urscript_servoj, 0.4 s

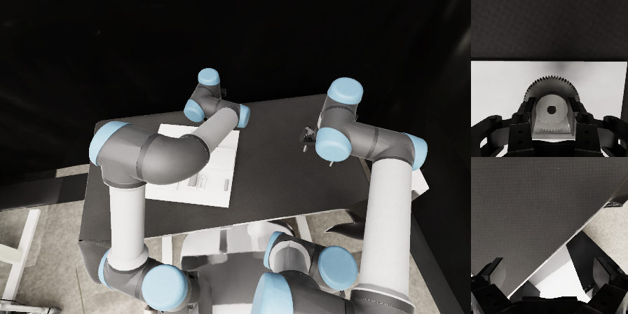R joints -205 -117 116 -89 -91 18, 323 -254 306, -2 0 -100, -68 -73 1, 85. L joints -206 -57 88 -121 -90 -13, 656 75 82, 0 0 -100, -22 -97 0, 31. Camera -118 43 1085, 51 -3 -86, -10 -99 -2
servoj([-3.5725, -2.0480, 2.0325, -1.5466, -1.5818, 0.3145]) # right
rq_move(0) # right
servoj([-3.5997, -1.0025, 1.5349, -2.1036, -1.5715, -0.2327]) # left
rq_move(162) # left

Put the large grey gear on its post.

servoj([-3.4055, -1.0830, 1.7655, -2.3844, -1.5653, -0.0374]) # left
rq_move(255) # left
